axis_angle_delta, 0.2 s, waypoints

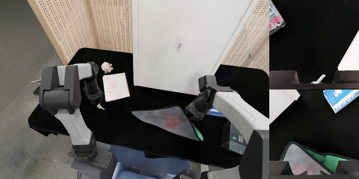R 283 -153 86, 32 3 -95, -53 -82 -20, 26. L 246 321 33, 0 9 -100, 76 -65 -6, 18. Camera -114 -3 725, 59 18 -78, 28 -96 -1

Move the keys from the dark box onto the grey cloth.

right position: -2.8 1.7 1.3; rotation: -0.14 0.13 0.98 23.9; gripper: 4.0
left position: -2.0 -6.6 1.2; rotation: -0.01 -1.00 -0.04 4.0; gripper: 0.0
